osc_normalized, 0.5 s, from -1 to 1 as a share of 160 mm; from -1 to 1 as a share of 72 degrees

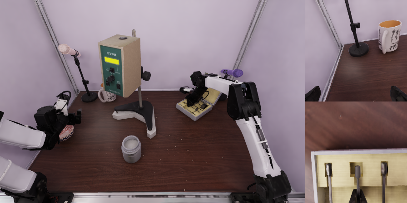R 536 -238 37, 25 21 -94, 62 -78 -1, 3. L 379 423 141, 97 11 -22, 6 -98 -21, 94. Camera -166 -3 641, 77 0 -63, 0 -100 0

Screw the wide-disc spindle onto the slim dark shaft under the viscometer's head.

[-0.158, 0.116, 0.214, 0.075, -0.063, 0.060, 1.00, 0.000, 0.000, 0.000, 0.000, 0.000, 0.000, -1.00]
